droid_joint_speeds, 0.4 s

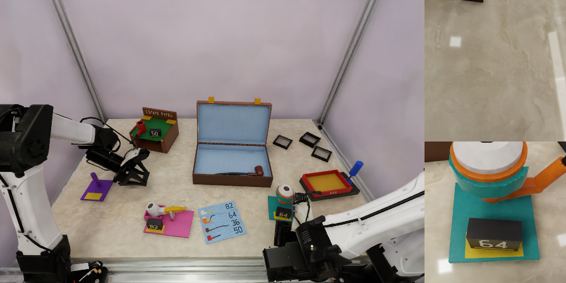R joints 91 91 41 -53 52 105, 125 -205 70, 79 -11 -61, -14 -99 0, 59. L joints -1 112 64 -45 50 86, 315 263 51, -5 -77 -64, -99 -2 10, 43. Camera -172 28 638, 76 -1 -65, -1 -100 1

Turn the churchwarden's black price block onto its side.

[0.00, 0.00, 0.00, 0.00, 0.00, 0.00, 0.34, 0.03, 0.36, 0.26, -0.09, 0.23, 0.26, 1.00]
